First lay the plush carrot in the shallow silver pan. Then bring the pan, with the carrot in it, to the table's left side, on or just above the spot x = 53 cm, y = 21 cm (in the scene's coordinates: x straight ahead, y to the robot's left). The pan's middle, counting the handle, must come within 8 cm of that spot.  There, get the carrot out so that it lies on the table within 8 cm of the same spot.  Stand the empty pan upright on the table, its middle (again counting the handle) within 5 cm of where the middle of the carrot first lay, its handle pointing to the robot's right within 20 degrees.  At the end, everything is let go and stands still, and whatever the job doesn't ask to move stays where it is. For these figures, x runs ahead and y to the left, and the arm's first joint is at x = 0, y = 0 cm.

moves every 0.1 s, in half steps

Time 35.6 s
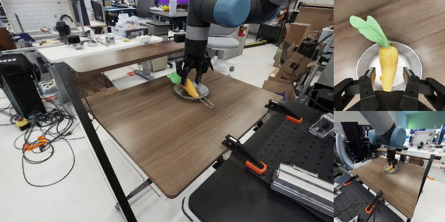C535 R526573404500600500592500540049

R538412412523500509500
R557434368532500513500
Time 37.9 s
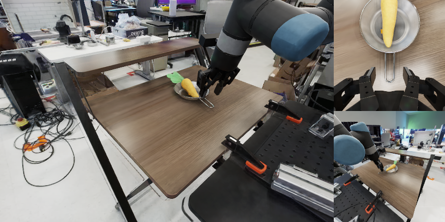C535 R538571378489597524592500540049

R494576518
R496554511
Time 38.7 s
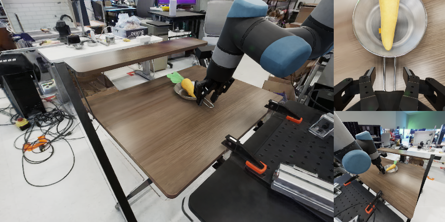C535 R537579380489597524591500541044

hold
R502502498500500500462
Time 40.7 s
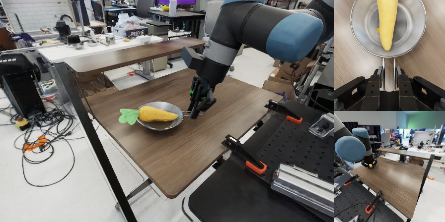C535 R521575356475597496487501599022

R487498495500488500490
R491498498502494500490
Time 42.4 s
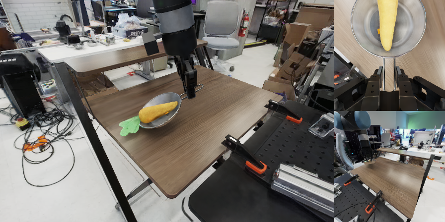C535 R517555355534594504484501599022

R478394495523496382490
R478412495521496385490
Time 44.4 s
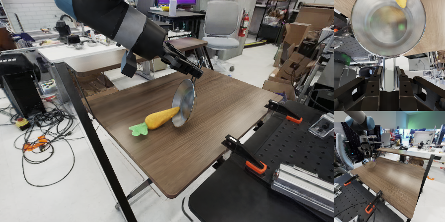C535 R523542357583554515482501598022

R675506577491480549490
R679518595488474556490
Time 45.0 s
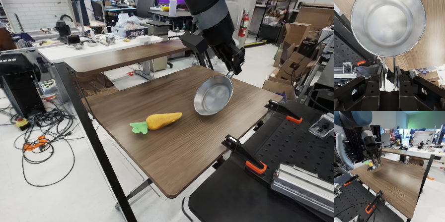C535 R554547375555581519465502594022

R666542627477462561490
R664544629475462561490
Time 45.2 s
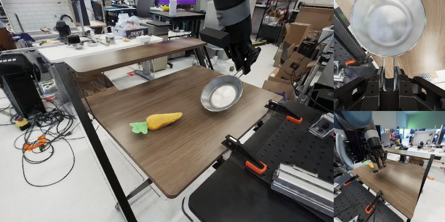C535 R564550383543589517458502591022

R660546630472460560490
R659550632470460560490
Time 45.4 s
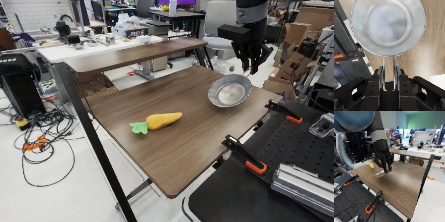C535 R573553391530594514451503587022

R657552633468460558490
R653558634466460557490
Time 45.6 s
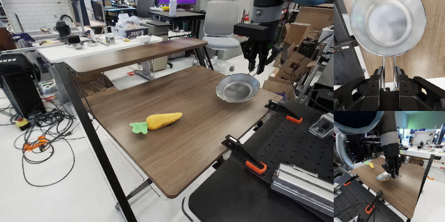C535 R582557398517598509443502582022

R652562636461462556490
R650568637459462554490
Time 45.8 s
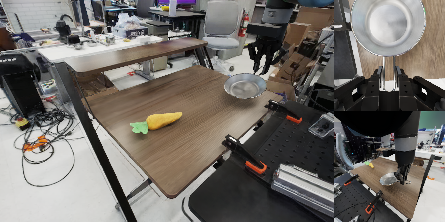C535 R591560407506600502436502577022

R647572635457462553490
R624588614461468546490
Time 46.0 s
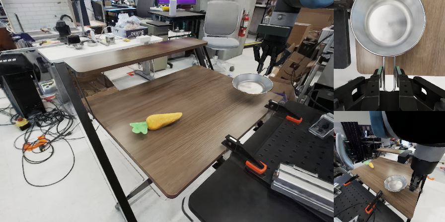C535 R598564413498600495432502573022

R600604590467474536490
R568596558479484525490
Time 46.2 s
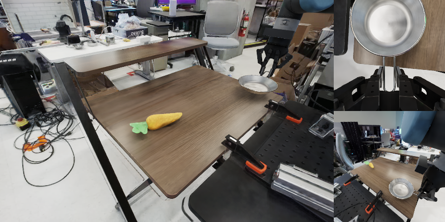C535 R606571421488598485426501567022

R541586536487490515490
R522560518494496508490
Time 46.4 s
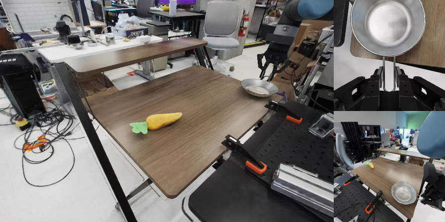C535 R609575423485597482424501565022

R512538510
R507520505
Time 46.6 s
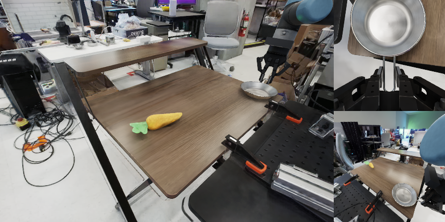C535 R610578424484597480424501565022

R505508503
R503504503
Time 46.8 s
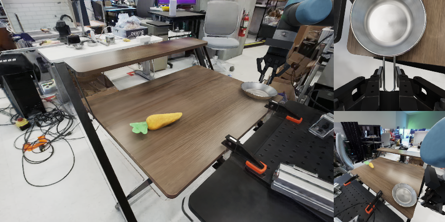C535 R610579424484597480424501565022

hold
hold
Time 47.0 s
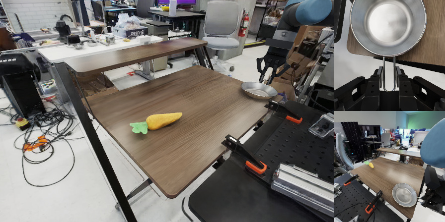C535 R610580424484597480424501565022

hold
hold
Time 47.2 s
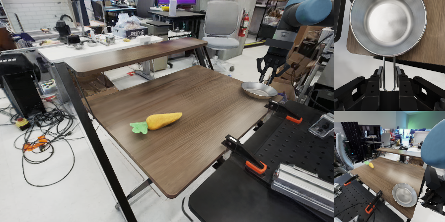C535 R610580424484597480424500565022

hold
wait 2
R500498498500500500518
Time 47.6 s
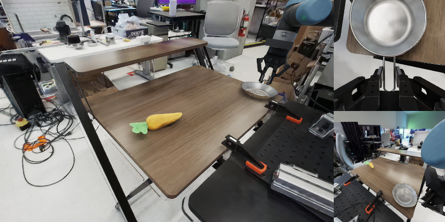C535 R610580424484597480424500565022

R500498498500500500518
R500498498500500500518
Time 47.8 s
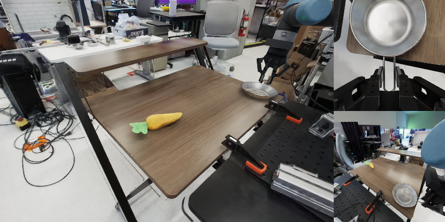C535 R610580424484597480424500565022

R500498498500500500518
R500480498500500500528
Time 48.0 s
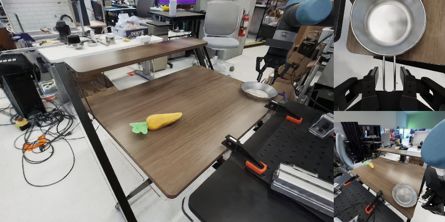C535 R610580424484597480424500565040

R500460498500500500513
R484424504500500500536
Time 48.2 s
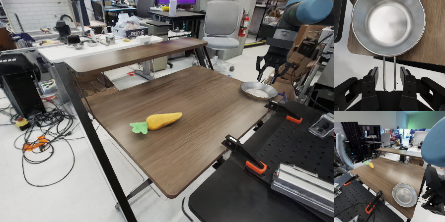C535 R610579424483597480424500565040

R470394511500500500536
R458392515500500500535
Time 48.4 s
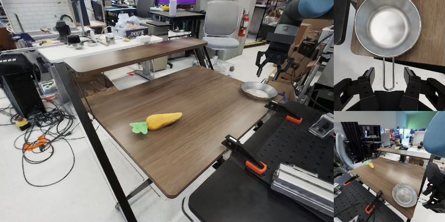C535 R609573424483597480424501565058

R449400520500500500532
R458428515502498500521
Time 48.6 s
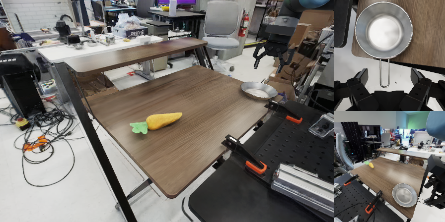C535 R607567425483596480424501565079

R470452513502498500509
R481470508
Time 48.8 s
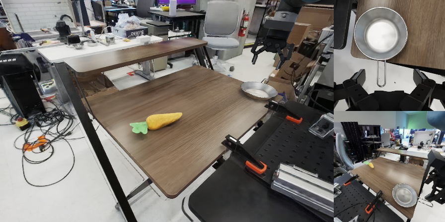C535 R605564426484597480424501565084

R489482505
R493488504
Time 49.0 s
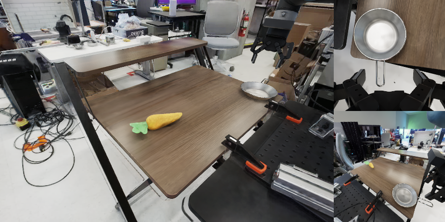C535 R604563426484597480424501564084

R495490503
R495492503
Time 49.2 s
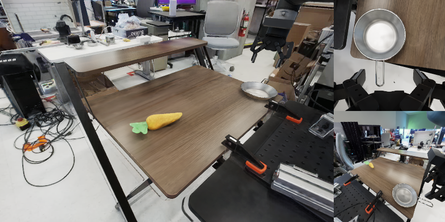C535 R604563426484597480423500564084

R497494503
hold
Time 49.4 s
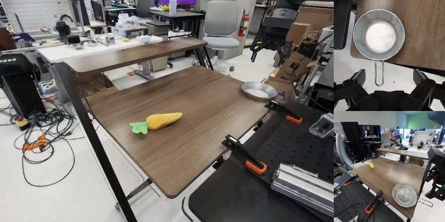C535 R604562426484597480423500564084

hold
hold
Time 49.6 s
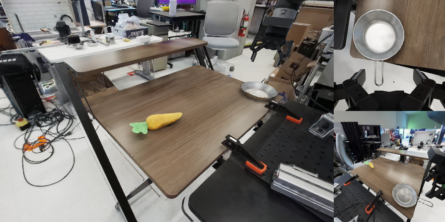C535 R603562427484597480423500564084

hold
hold
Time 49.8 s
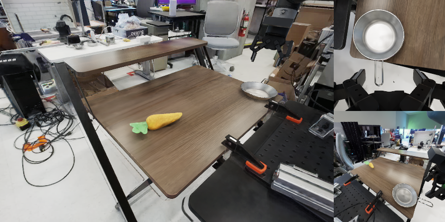C535 R603562427484597480423500564084

hold
hold
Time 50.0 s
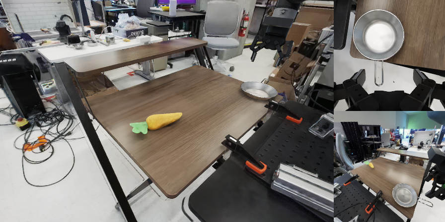C535 R603562427484597480423500564084

hold
hold
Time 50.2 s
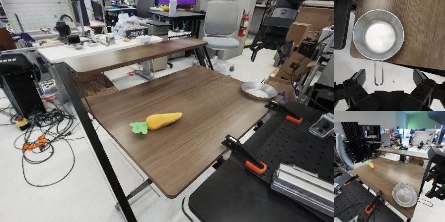C535 R603562427484597480423500564084

hold
hold
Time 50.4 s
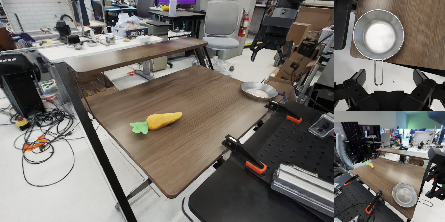C535 R603562427484597480423500564084

hold
hold
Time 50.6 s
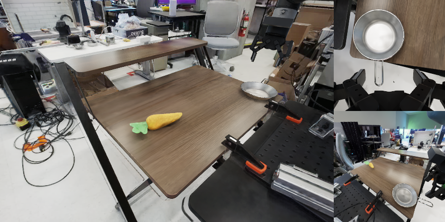C535 R603562427484597480423500564084

done
